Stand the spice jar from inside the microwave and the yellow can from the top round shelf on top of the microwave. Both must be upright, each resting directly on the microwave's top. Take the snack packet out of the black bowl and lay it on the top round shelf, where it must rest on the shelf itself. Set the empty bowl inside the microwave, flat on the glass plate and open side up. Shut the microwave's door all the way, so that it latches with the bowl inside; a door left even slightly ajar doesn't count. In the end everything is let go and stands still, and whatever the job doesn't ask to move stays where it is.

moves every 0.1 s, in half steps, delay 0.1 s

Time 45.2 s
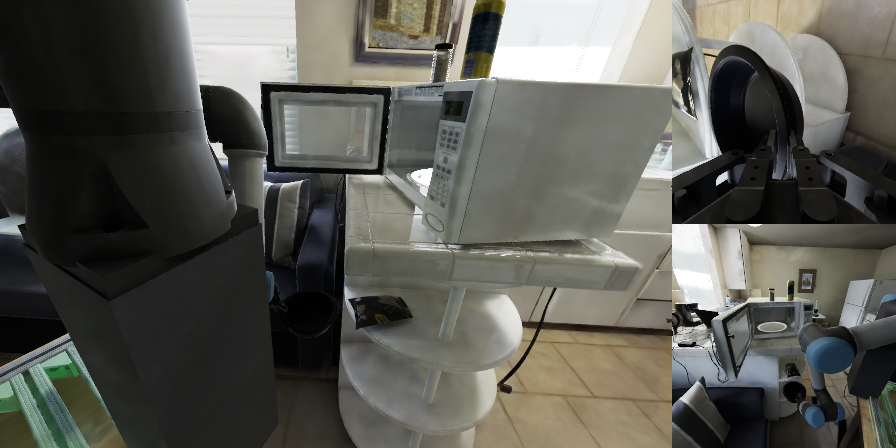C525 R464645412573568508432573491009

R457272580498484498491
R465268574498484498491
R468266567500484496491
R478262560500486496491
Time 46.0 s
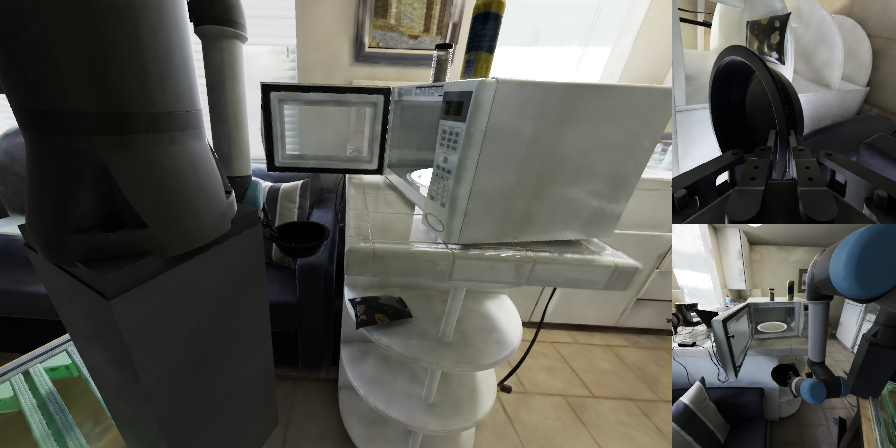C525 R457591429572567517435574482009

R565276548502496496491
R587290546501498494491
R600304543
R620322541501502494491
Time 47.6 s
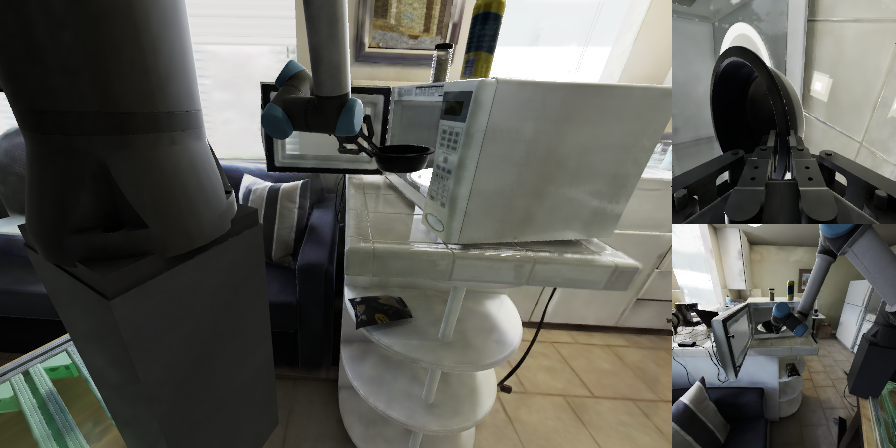C525 R531536448578561511440579489009

R668514512500506502491
R656518512498506504491
R646524510499504508491
R619526509499504510491
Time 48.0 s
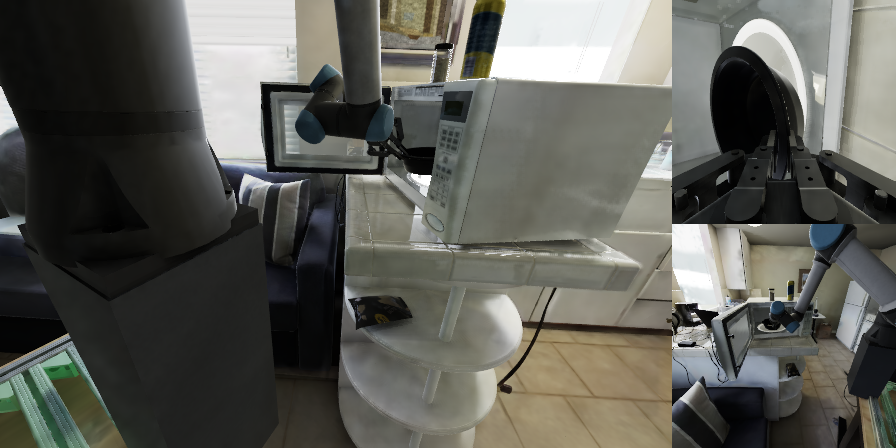C525 R551537450578562508439579491009

R597530507499502510491
R571530505499502512491
R553530503499502512491
R532524501499500508491
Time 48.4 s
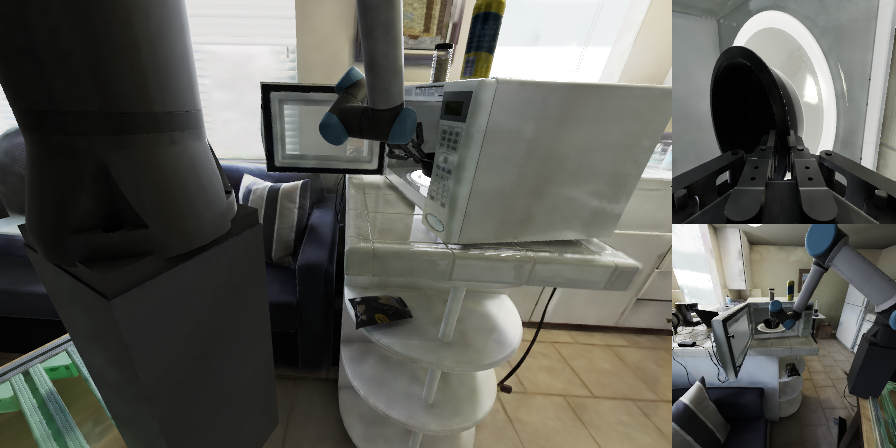C525 R564540451576565507436576492009

R518518500499500506491
R510512499
R504508500
R502506500
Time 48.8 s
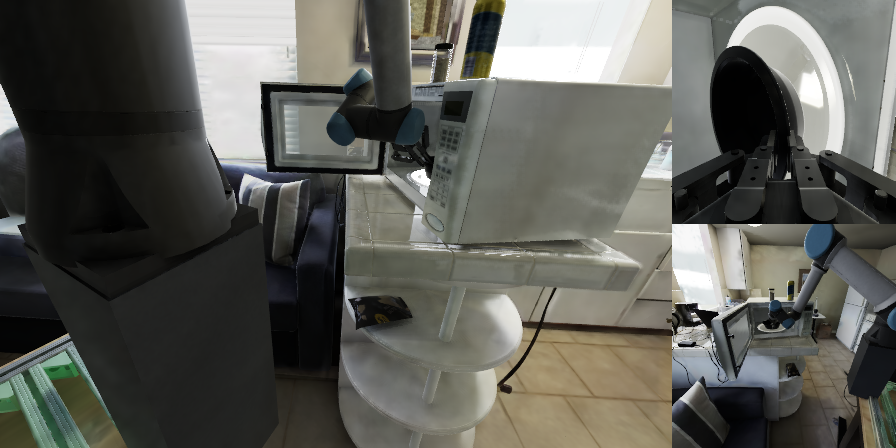C525 R567542451574567507434574492009

R500506500
R498504498
hold
hold
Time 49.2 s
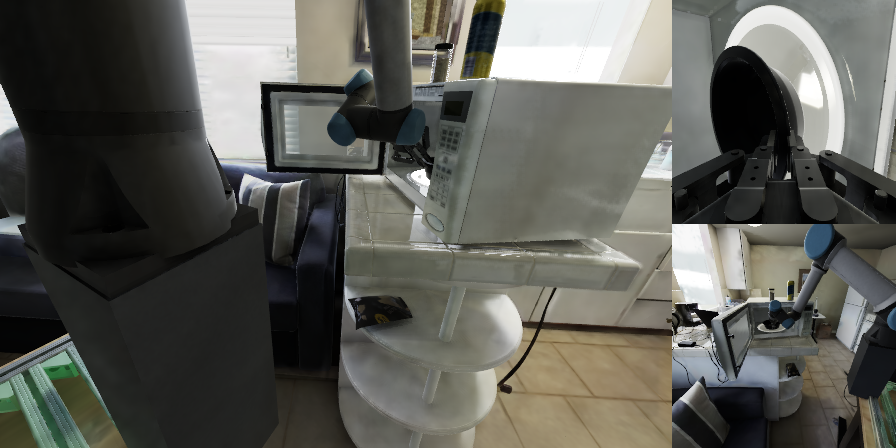C525 R567542451574567507433574491009

hold
R500502498500500500529
R500502498500500500529
R500500500500500500529
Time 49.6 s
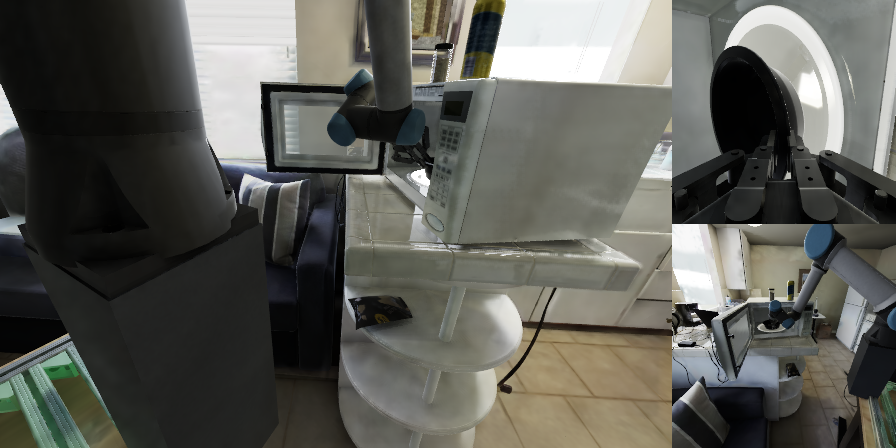C525 R567542451574567507433574491009

R500500500500500500529
R484494498500500500523
R470490497500500500509
R447484495
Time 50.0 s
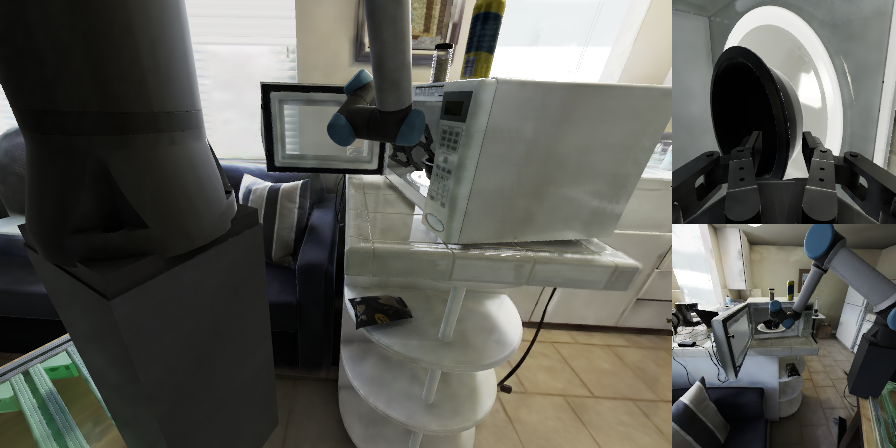C525 R567543451574567507433574491038

R429476495
R421472497
R420470499
R411456512500502504462
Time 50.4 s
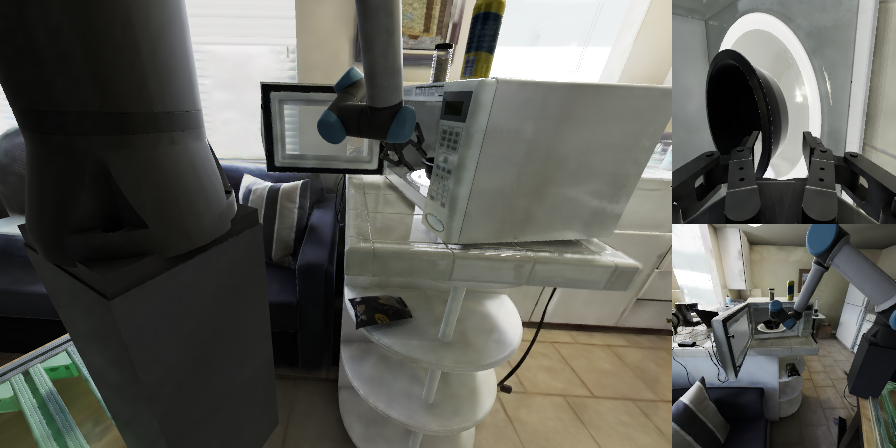C525 R559542450573568507433574491038

R400442525501504506462
R382416547499504512462
R365392565500506518490
R353372580498506522472
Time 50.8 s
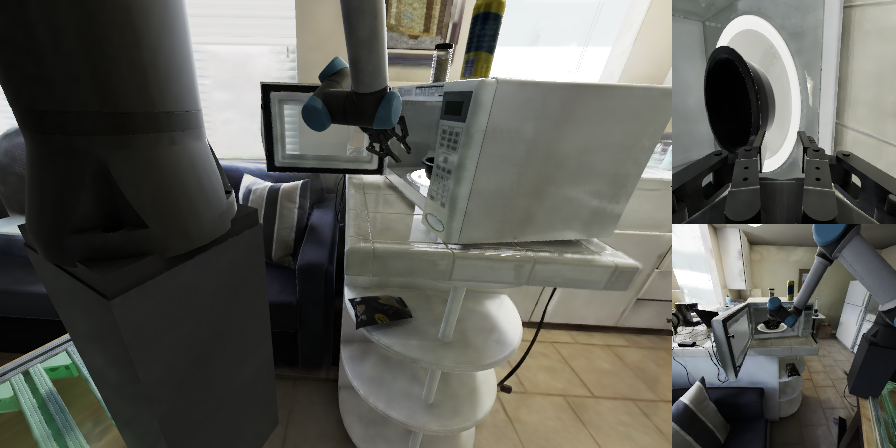C525 R548536453571570505431572491022

R346358591498508524485
R342348595498508524500
R342342595500508526500
R342334591500506526500
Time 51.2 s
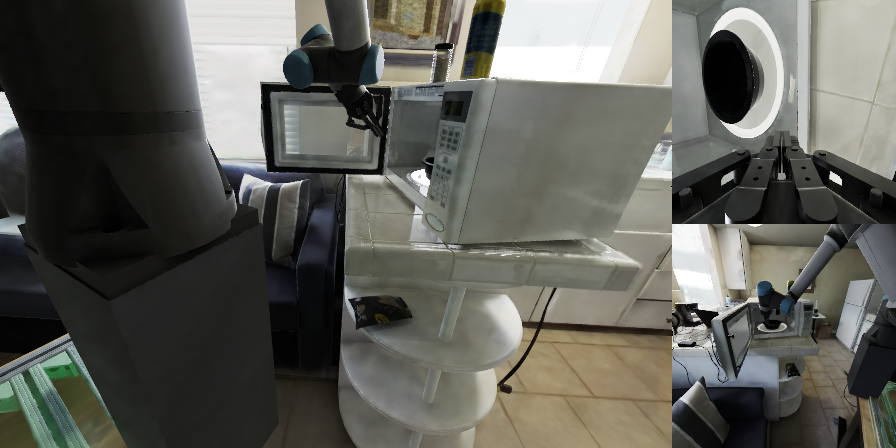C525 R530522463564577502424564493002

R342330589500506526499
R343326583502506526499
R345324579502504526499
R347334579502504524499
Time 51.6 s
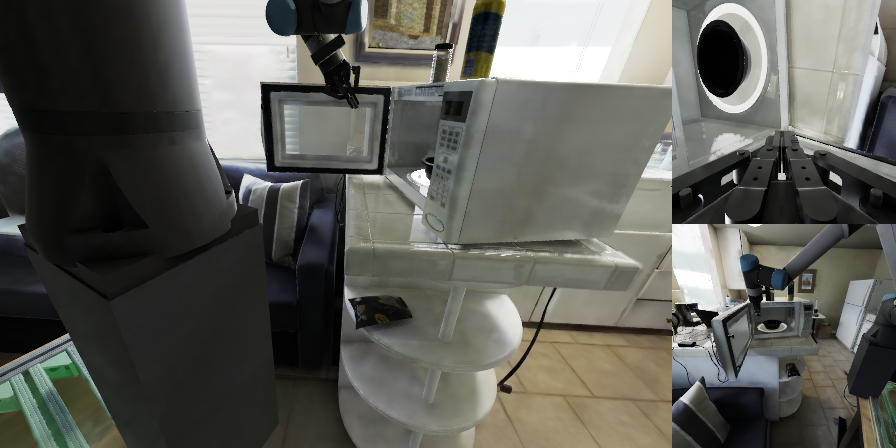C525 R512504473555583500417555494002

R349348580502504524499
R350372588502504526499
R346394597502506526499
R343424609503506528499
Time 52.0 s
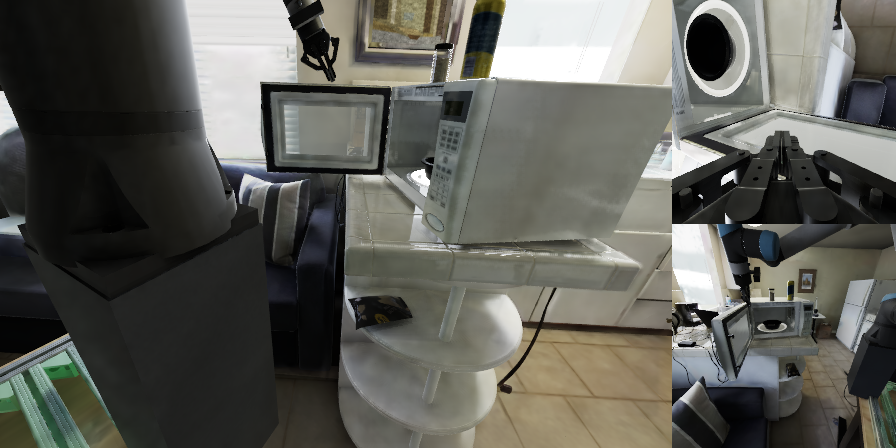C525 R494487483546589500411546496002

R341452621503506528499
R352480618503506528499
R362502613502506526499
R382526595502504522499
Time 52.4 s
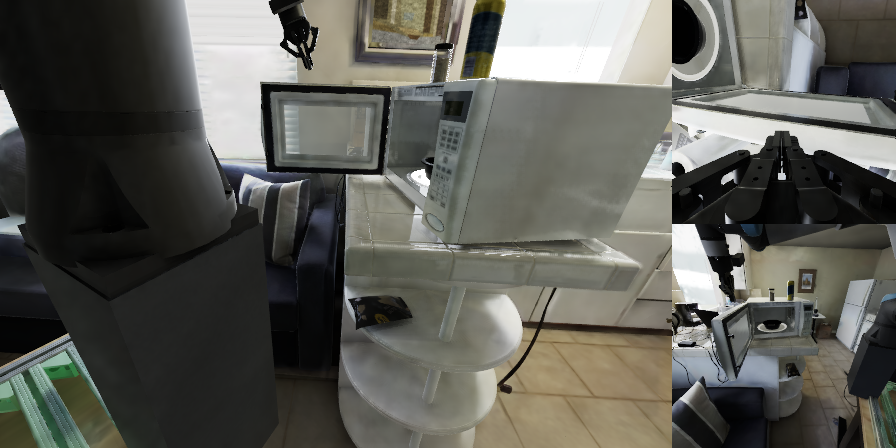C525 R476481497536593500407536499002

R399542580502504518499
R419556562501504514499
R436566546501502512499
R451574533501502508499
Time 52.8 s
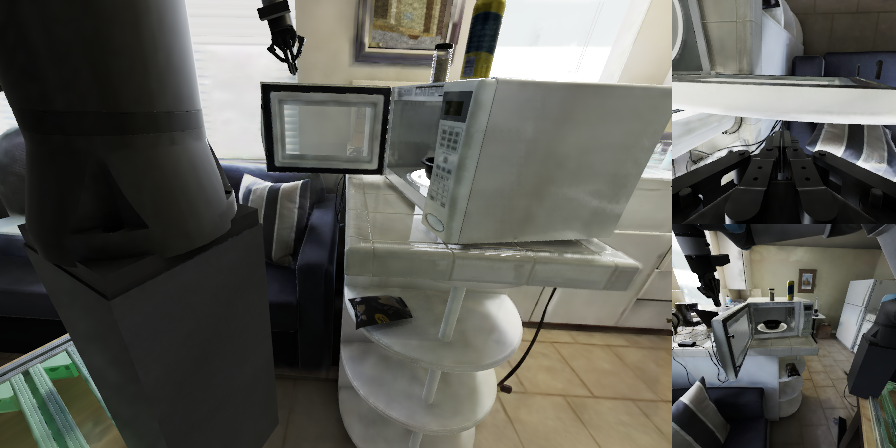C525 R463486507528596499404528501002

R464580521501502506499
R475578512
R482574506
R488556501
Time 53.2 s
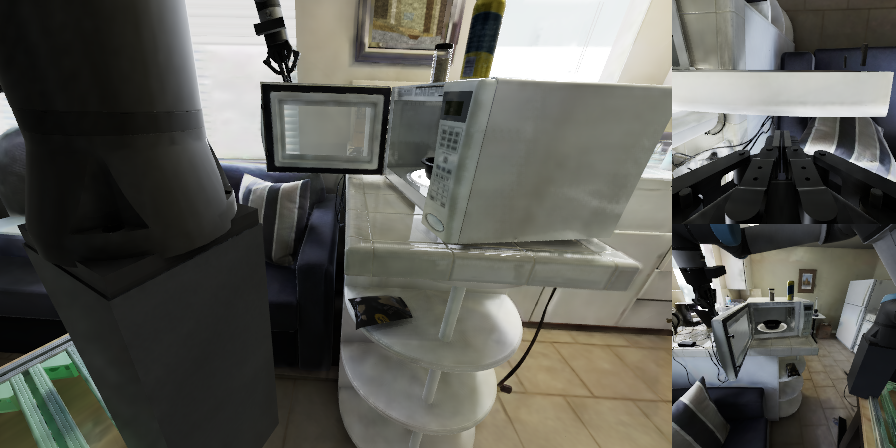C525 R459495510525597499403525501002

R492538501
R494522501
R494512501
R496506500
